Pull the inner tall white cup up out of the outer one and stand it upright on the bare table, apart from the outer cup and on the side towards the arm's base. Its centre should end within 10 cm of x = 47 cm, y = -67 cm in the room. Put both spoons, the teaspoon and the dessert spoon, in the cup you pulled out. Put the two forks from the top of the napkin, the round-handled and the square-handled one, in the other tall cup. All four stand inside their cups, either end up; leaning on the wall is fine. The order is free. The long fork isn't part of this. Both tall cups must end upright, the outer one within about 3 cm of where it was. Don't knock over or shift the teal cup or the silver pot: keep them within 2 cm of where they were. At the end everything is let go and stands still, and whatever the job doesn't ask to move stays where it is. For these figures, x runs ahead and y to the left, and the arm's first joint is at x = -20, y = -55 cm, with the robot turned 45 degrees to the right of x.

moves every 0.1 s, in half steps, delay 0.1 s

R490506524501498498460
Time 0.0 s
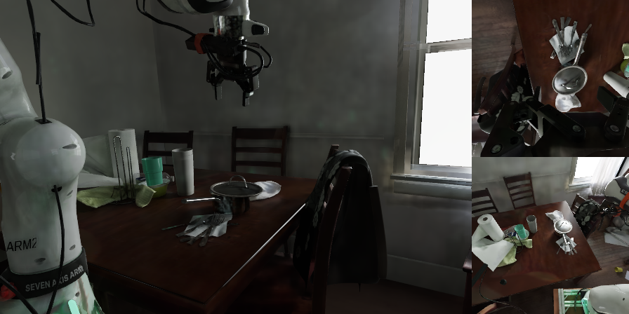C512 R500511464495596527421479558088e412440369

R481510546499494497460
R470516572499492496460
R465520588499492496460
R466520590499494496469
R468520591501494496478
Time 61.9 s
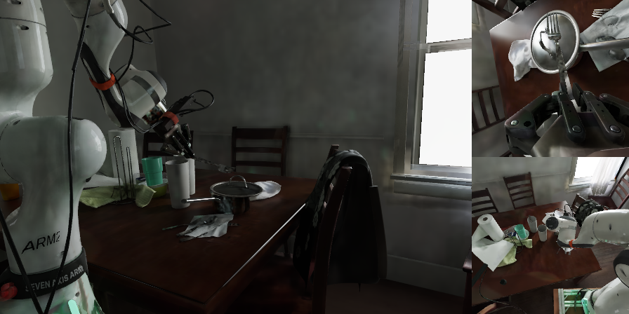C512 R461551522547582534443557441018e421442399

R470428604526532536490
R468428603526532538490
R468426605527532538490
R467424603527530540490
R467424603527530540490
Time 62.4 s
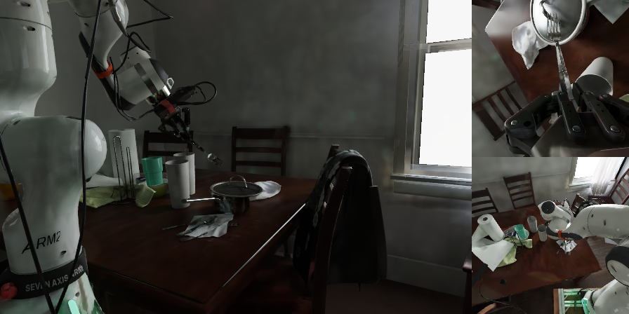C512 R456538540535584541421550464018e421444405

R467424601526530542490
R467424601526530542490
R468426599526530544490
R467426596525530546490
R465432594524528548490
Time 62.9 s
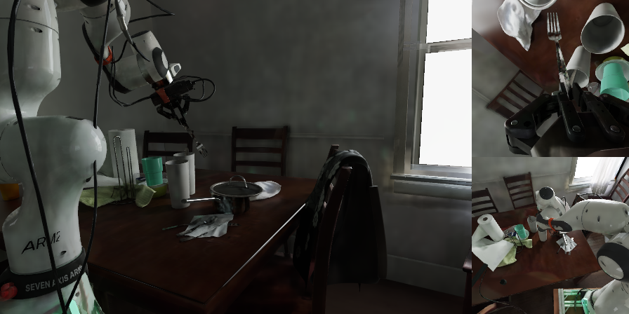C512 R451525558521583551406532487018e422446411

R466434592524528548490
R466446586521526545490
R467458576519522540490
R469468563516518535490
R474476546510512526490
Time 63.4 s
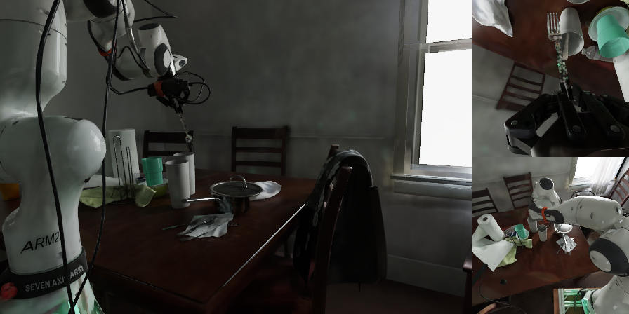C512 R446517571509580559400508505018e423450418

R477480539509510524490
R479482533510508522490
R477482531508508521490
R479484527508508520490
R479484527506506519490
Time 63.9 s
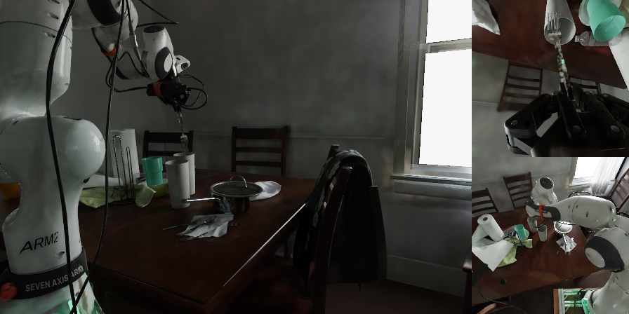C512 R445516577505578563401497511018e423452421

R479484527507506517490
R479484527507506517490
R481484521506504515490
R483484513505502512490
R484484510503500509490
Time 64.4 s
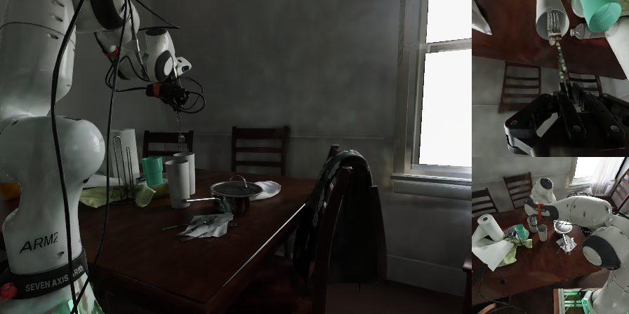C512 R443517580502576565401490514018e424453423

R485482506502500507490
R484482505503500505490
R484484505
R486486504
R489490501
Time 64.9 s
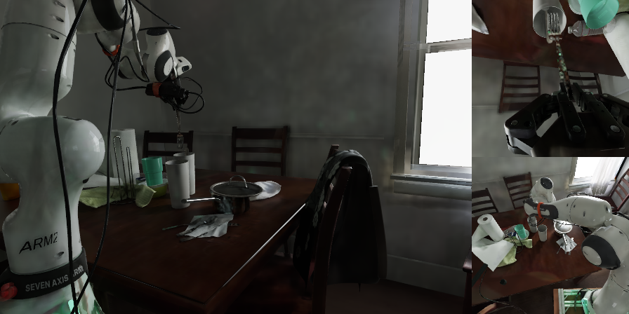C512 R442515581500575566402488514018e424454424

R492496498
R497500497
R499502496
R502502494
R504502495
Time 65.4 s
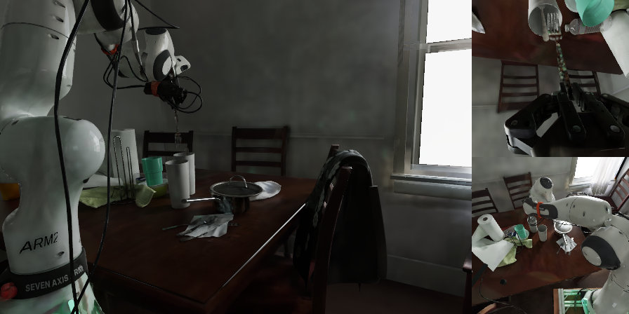C512 R441514581500575566402487514018e424454424

R504502495
R502502494
R499500496
R499500496
R499500496
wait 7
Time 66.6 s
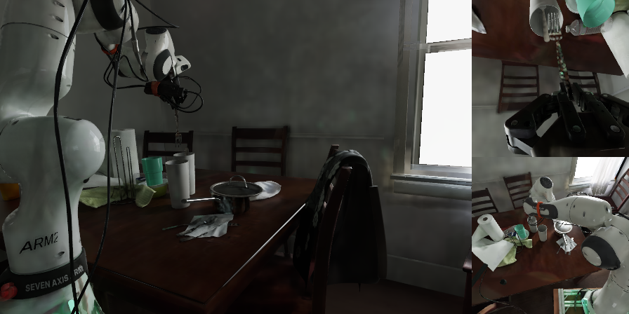C512 R441515581500575566402488514018e424454424

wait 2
R503508518
R505512537497500497490
R508526553497500495490
R511538571496500492490
R512566565499500491490
R514586553499500489490
R514570542501502492490
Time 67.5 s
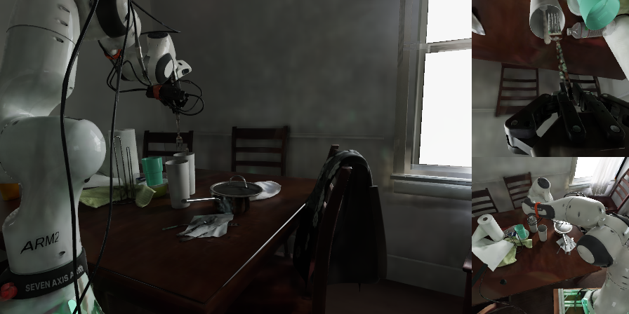C512 R442523585500578563401490513018e424457429

R512570533502502492490
R510572528504502493490
R509576524506502494490
R508590520506502494490
R508598513504500495490
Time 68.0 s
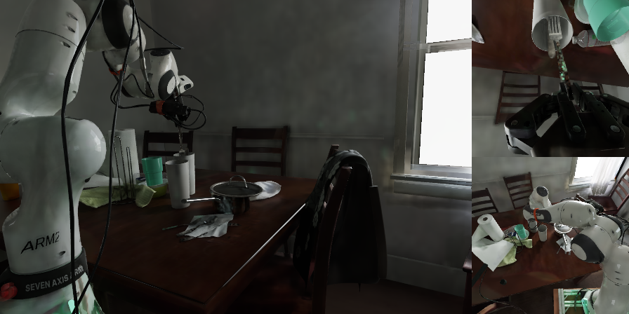C512 R443537587502578562401491514018e424462434

R505594512504500495490
R503568511506500496490
R500554513505500497490
R498544512507500498490
R498540512507498498490
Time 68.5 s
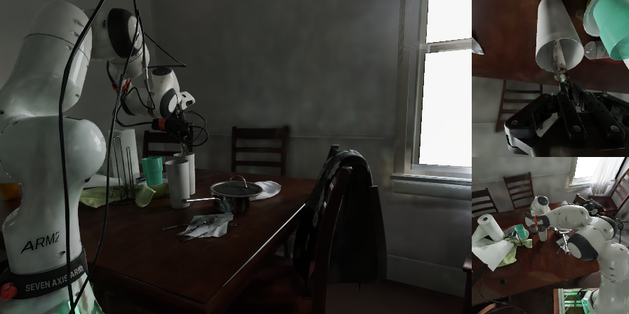C512 R444551586503579562401492515018e425466438

R498538512507498498490
R500536513
R500530513
R500526513
R500524513
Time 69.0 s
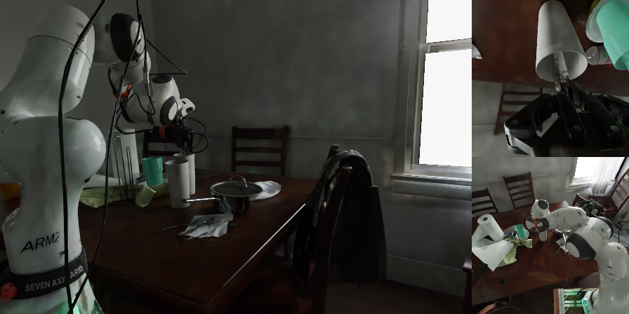C512 R444556586503578562401493514018e425468440

R500524513
R500522513
R500516513
R500510513
R500506513
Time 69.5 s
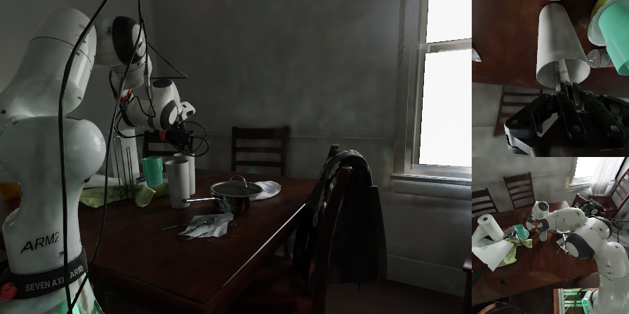C512 R444559586503578562401493514018e426470441

R498504512
R499506510
R499506508
R500504506
R501500504
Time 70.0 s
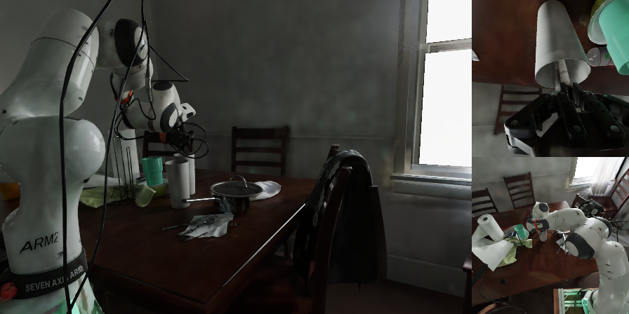C512 R443560587503577564401492514018e427470441

R501496504
R501496504
R501496504
R501496504
hold
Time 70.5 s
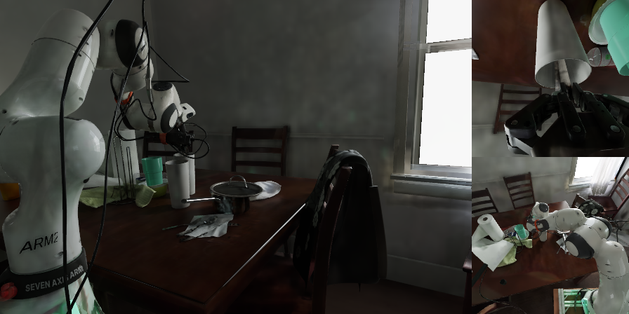C512 R443560587503577564401493513018e427471442

hold
hold
hold
hold
hold
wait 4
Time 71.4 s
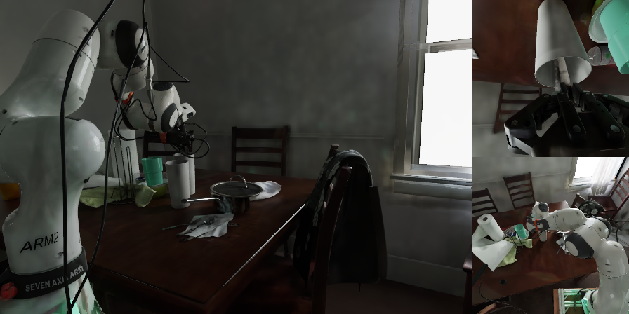C512 R443560588503577564401493513018e427471442

R501500498498500499514
R501500498498500499512
R501500498500500500512
R503500499500500500505
hold
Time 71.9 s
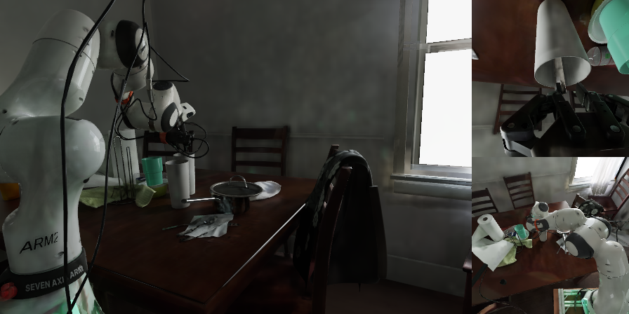C512 R443560588503577564401493514030e427471442

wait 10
R497480491
R495458482
R492438472498498499500
R488424460496496499500
R474440450489490494500
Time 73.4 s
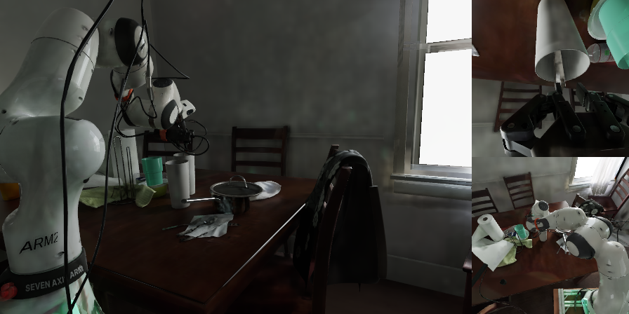C512 R443554588503577564401493513030e426469440

R462460443482484490500
R449486437474474483500
R441502435471466478500
R443512429470462476500
R448516426471458474500
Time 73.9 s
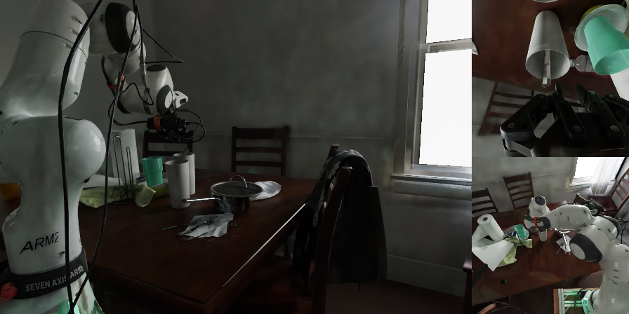C512 R435551580500585553400501499030e424463435

R453522419473456472500
R456526416478452472500
R453530413481450473500
R447534409483448474500
R444532406483448474500
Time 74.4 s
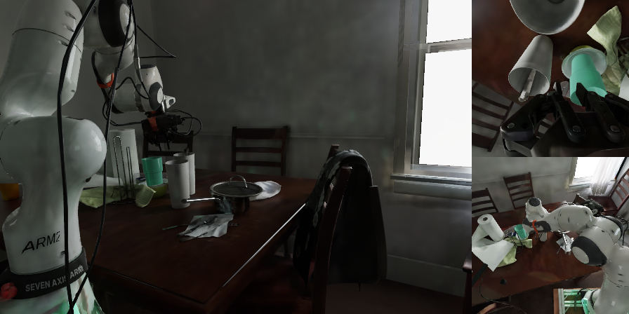C512 R426557569502591540406515471030e421459432

R443528404483448474500
R448526401482450471500
R455522399481452469500
R466526398480456466500
R476530400478458463500
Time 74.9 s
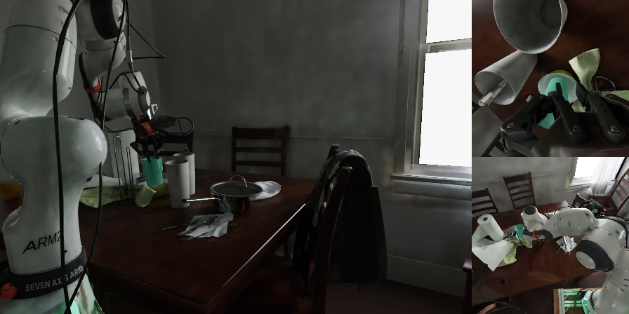C512 R417565554508595530422525443030e418456427

R490536400479460462500
R501538401479460462500
R509538402477462461500
R513536401477464461500
R515534402477464461500
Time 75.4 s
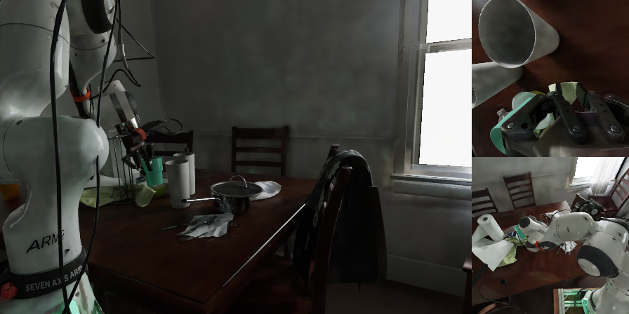C512 R417574539526594520445531423030e415454425

R517532402477464461500
R516530404479466462500
R516530404479466462500
R516528404479466462500
R516530404481468462500
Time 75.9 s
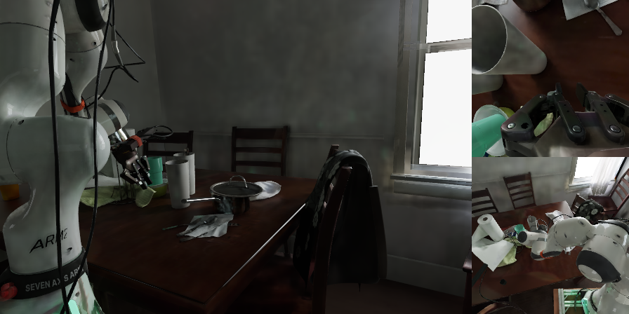C512 R421583523546588513473528408030e411453423

R516528406481468462500
R518528407483468463500
R518528407483468463500
R520530408483466463500
R520530408483466463500
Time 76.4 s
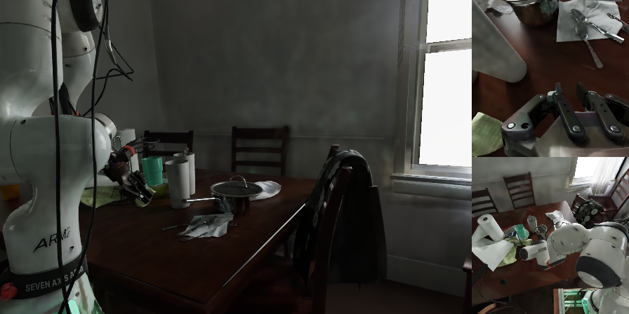C512 R425590508564575514500518402030e408453423

R520532412484468465500
R513524435489476475500
R512524443492480479500
R512520451494482481500
R513520454494482481500
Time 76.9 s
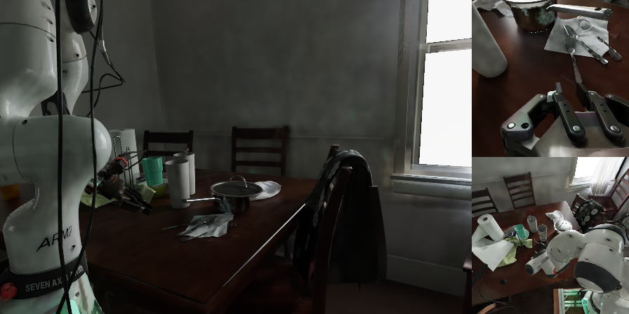C512 R429595496575564519519508402030e405453423

R509518459494486485500
R509518467495488488500
R509516473498490493500
R509516478500492494500
R511516480499494496500
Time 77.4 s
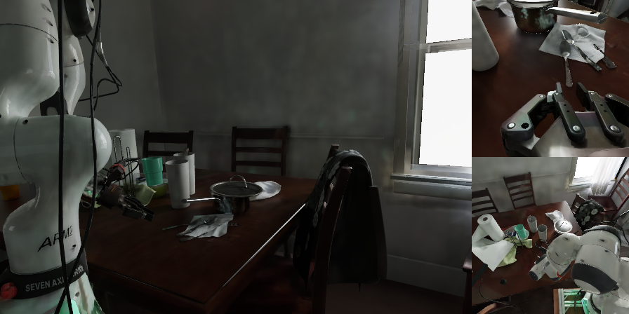C512 R432598491578558523527502404030e403455424

R509516480499494496500
R509516480499494496500
R506514481499494496500
R503510484
R498506487
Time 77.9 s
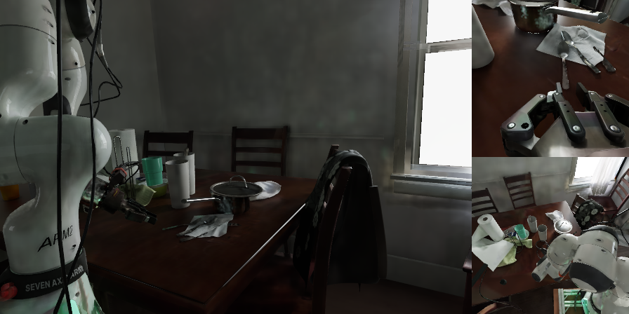C512 R434600490579556524530499405030e403456425

R495504488
R495504490
R497502491
R498502493
R499500496
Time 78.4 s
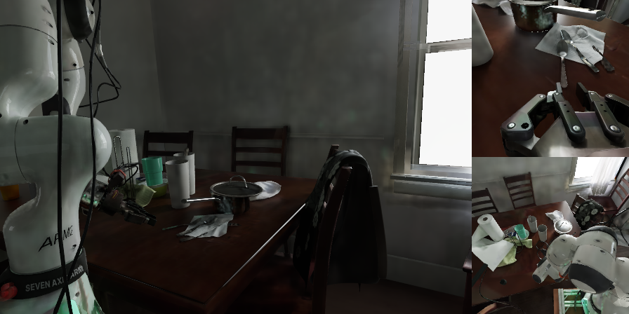C512 R433600489579556525531500405030e403456426

hold
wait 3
R513504506500504500500
R527508513500508500500
R537514516500508500500
R538518519499508502500
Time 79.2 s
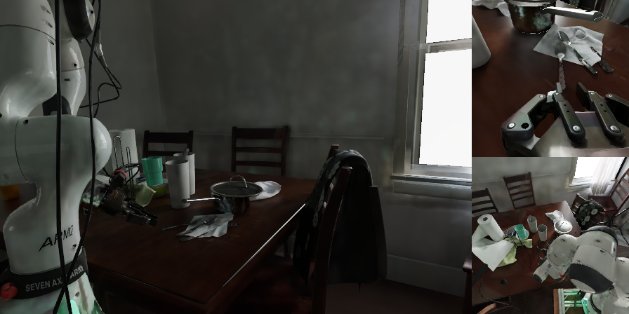C512 R436600488580555524529500404030e403456426

R532524519499506502500
R522530518
R513534517
R507536517
R507536517
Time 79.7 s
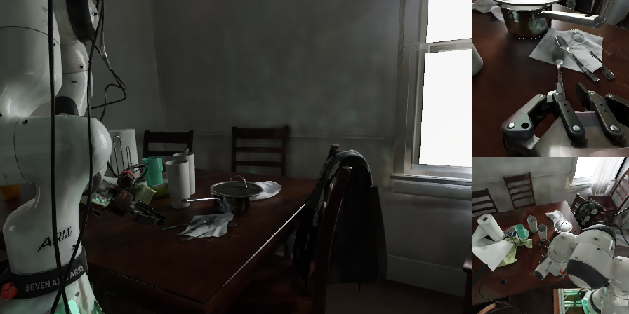C512 R441602489581554522527500404030e404457428

R506534515
R504532514
R502530513
R500526513
R500522513
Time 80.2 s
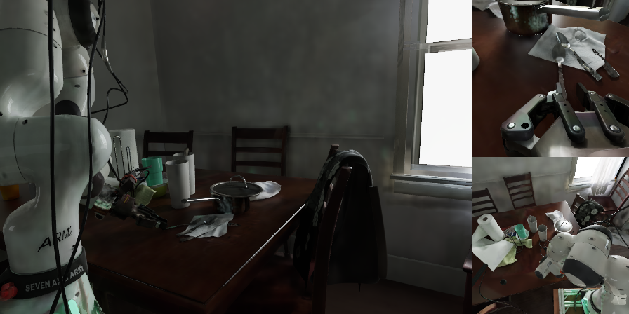C512 R442605490581554522527500404030e404459430

R500520513
R500518513
R501514511
R500510506
R497506503
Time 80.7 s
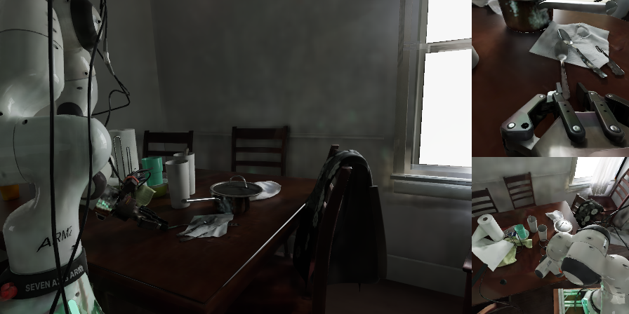C512 R442607491580556522526500403030e404461432

R496502501
R496502499
R496502499
R496502499498498499470
R496502499498498499470
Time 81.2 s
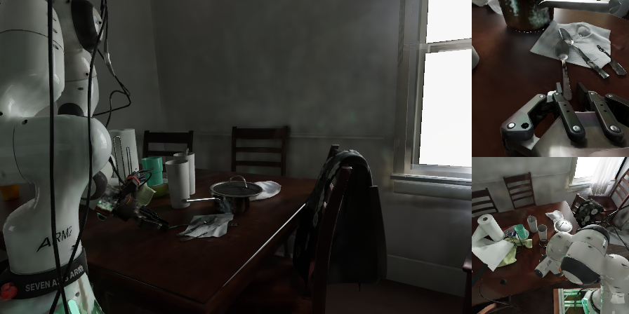C512 R443607492580556522526501403027e404461432

R496502499497500501473
R497502497497500501482
R499502497497500501487
R499502497497500501487
R499502497497500501487
R499502497
R499502497
R499502497
R499502497
R499502497
R499502497
R499502497
R499502497
R499502497
R499502497
R499502497
R499502497
R499488497
R499474497
R496456499
R496438499
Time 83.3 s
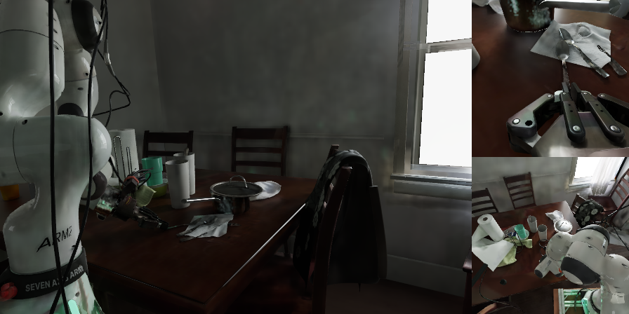C512 R442606492580556522526501404012e404460431

R479436508499500508490
R461442510502502513490
R440448516504504520490
R430454521505504525490
R433458525503504524490
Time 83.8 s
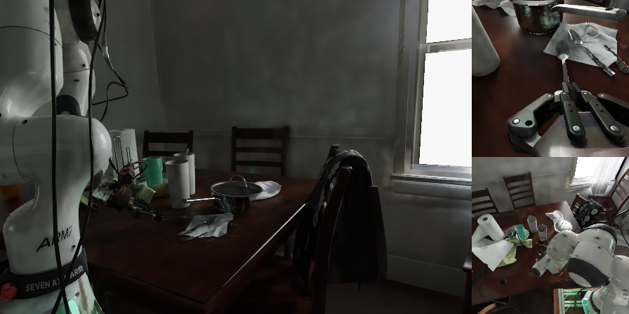C512 R433600497575562525527507404012e405456427

R437452532505506525490
R440446537504510527490
R449448534503510524490
R464436533503514522490
R479428531505518523490
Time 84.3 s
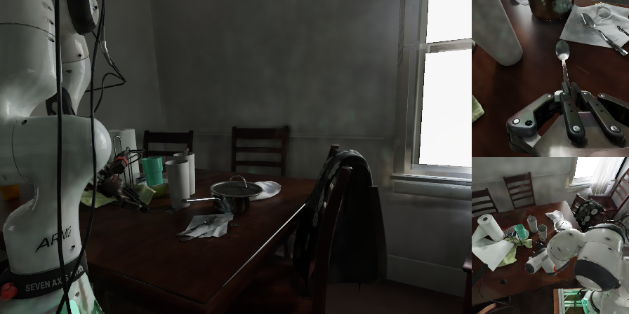C512 R422594506565571525521515403012e407453422

R503414528505528525490
R523402526506534527490
R532392529507538530490
R534388530509538530490
R529386533508538532490
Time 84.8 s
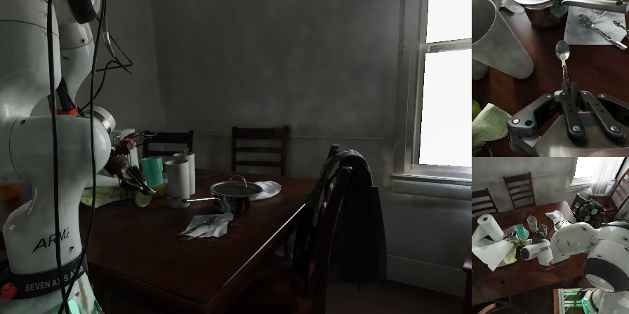C512 R425579513557580517497523403012e411449416

R523388533510538535490
R524390531510538535490
R525392527510536535490
R529394522507536536490
R530394518507536536490
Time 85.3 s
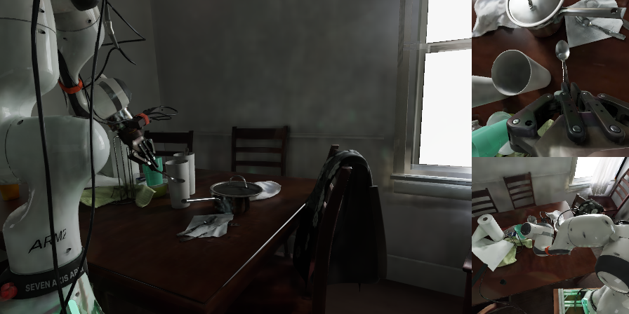C512 R431560523542590513467528410012e415446410

R530394518507536538490
R527394521508534539490
R522398524510532539490
R518404529512530540490
R517410533512530542490
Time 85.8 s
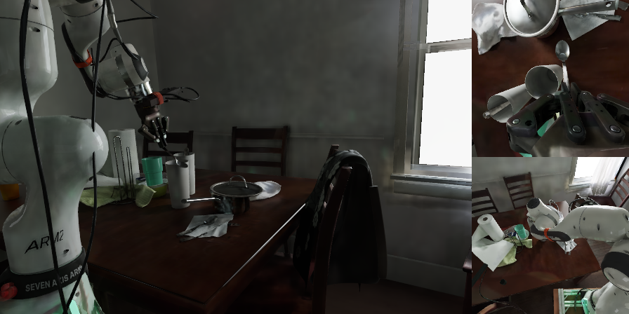C512 R438543530524596515441526424012e418444406

R514414534512528542490
R513422538514526542490
R510430541515524543490
R503452541514522542490
R498470539510518539490
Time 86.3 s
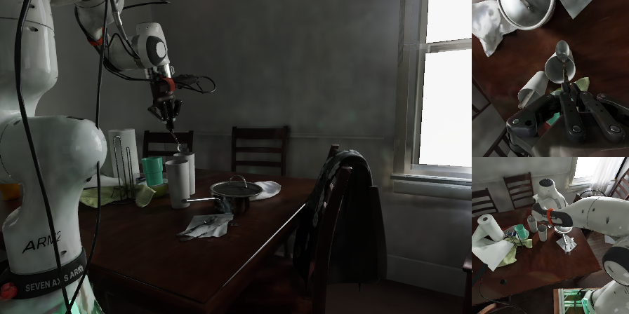C512 R444529538504597524421517441012e421444406

R493484535508514534490
R488490525505506525490
R486492523504504520490
R484492522506504519490
R484492522506504521490
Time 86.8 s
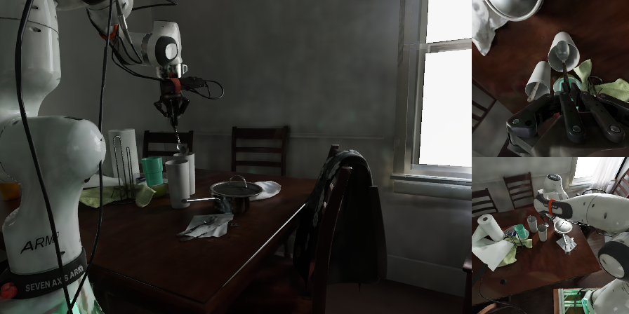C512 R445529543493596528414508450012e423446409

R486492523508504521490
R490492524508504520490
R491492522509502518490
R488490517506500513490
R486488512506498508490
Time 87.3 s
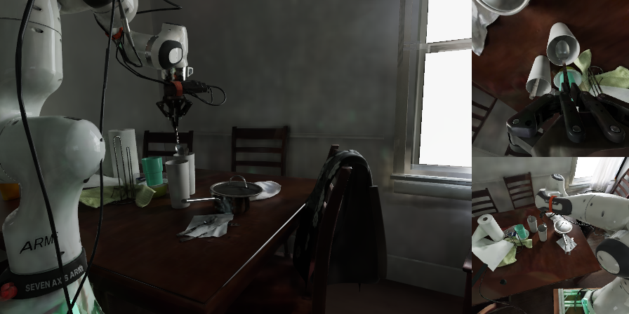C512 R446529546486594531411502455012e424446411

R484486510504496508490
R483486507504496506490
R484486505504496506490
R484488505503494505490
R484490503503494505490
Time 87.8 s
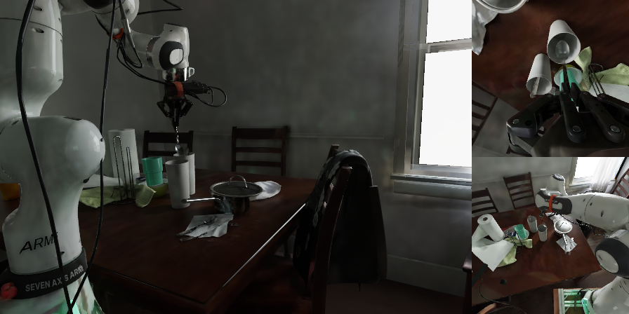C512 R445529547485593532411501455012e424447412

R489492501
R492496498
R497498495
R497500495
R499500496
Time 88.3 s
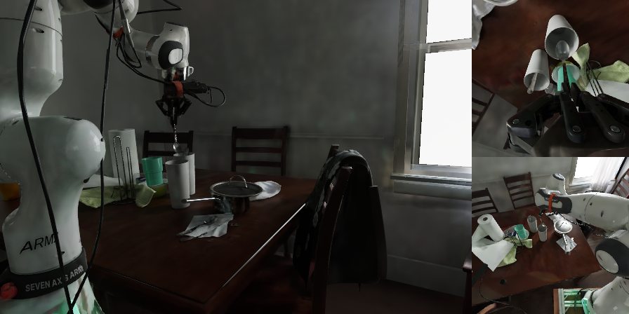C512 R444528547483593533412500453012e424447412

hold
hold
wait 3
R494510513
R486520525
R484540529498502499490
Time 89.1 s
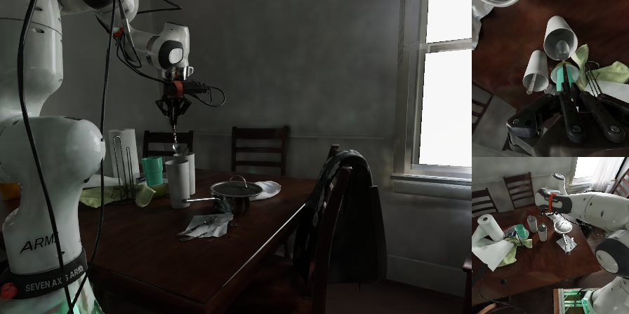C512 R443528547482593532412500453012e424447413

R488558532
R496580526
R502592520501504498490
R504578514
R503582505
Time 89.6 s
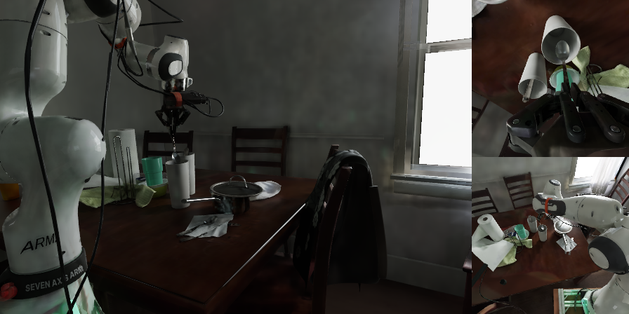C512 R442541550482594530412498453012e424450418

R503586499
R501580496
R502588492
R502588492
R502584492
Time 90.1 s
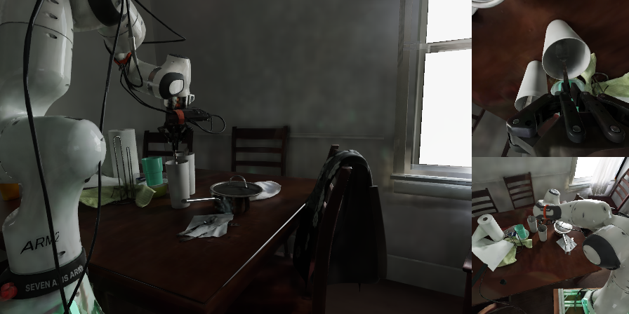C512 R442556550482594530412498453012e425453423

R502560492
R502550494
R502542494
R502538494
R502536494
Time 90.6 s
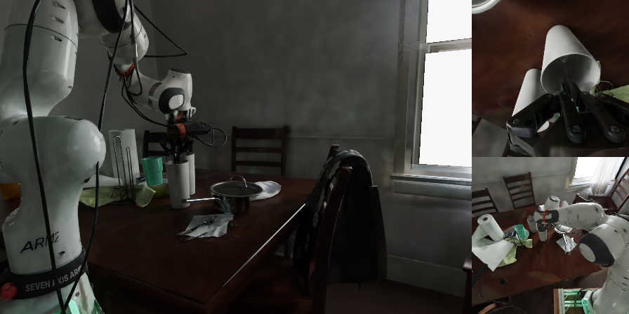C512 R442566549482594530412498453012e425456426

R502532494
R502530494
R502526494
R502526494
R502526494
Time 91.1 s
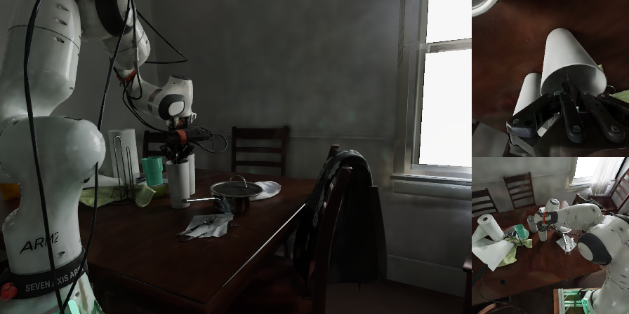C512 R443570549482594530412498453012e426457428

R501520496
R499514496
R499510496
R499506496
R499506496
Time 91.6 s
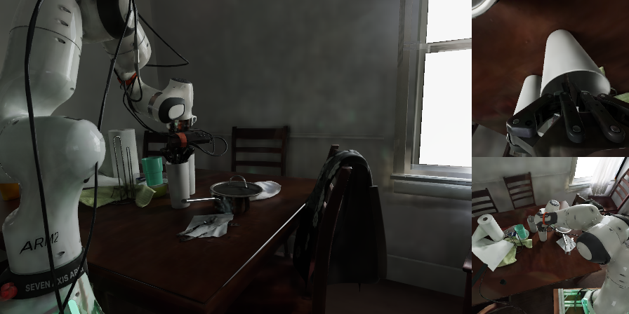C512 R443572549482594530412498453012e426458429

R501506496
R500504494
R500502494
R499498496
R499496496
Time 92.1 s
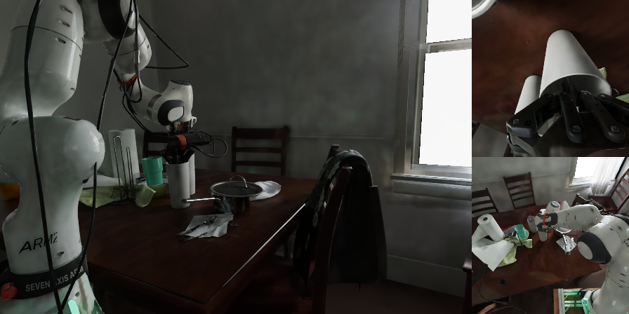C512 R443574549483593531412500453012e427458429

R499494497
R499494497
R499494497
R499496497
hold
